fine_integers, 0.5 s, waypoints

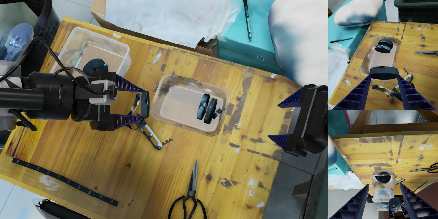R 396 -174 123, 0 50 -86, -100 -1 0, 65. L 343 107 121, 33 -72 -61, -94 -31 -15, 55. Camera 209 -142 857, 18 25 -95, 35 -92 -18
39570,-17445,12279,-19340,19167,5211,6503,34267,10735,12137,19783,-15418,10955,5516

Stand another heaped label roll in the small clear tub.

39582,-17453,12272,-19339,19164,5213,6500,38893,3763,8608,17040,-15905,9065,1562
